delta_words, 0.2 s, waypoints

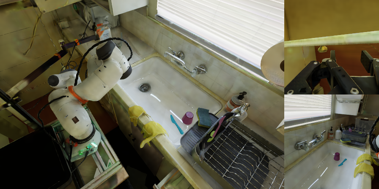R -591 917 805, -16 79 59, 39 60 -70, 49. Camera 1006, 0 79 61, 100 0 0

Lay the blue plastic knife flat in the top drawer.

R right 43 up 31 near 26 tipaway 1 cw 1 tipleft 4 close 1
